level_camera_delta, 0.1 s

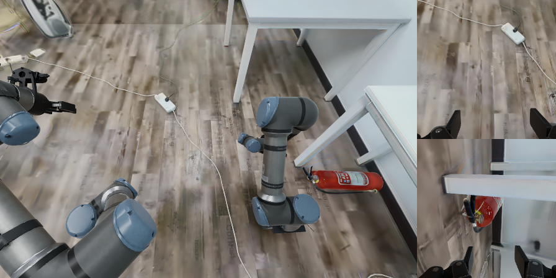R 530 1068 505, 92 29 -28, 30 -95 0, 56. L -550 562 449, -4 88 47, 100 1 5, 87. Camera 1277, 3 86 51, 100 -3 0

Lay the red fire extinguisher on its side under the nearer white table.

R494493502501500500500 L500500500500500500501
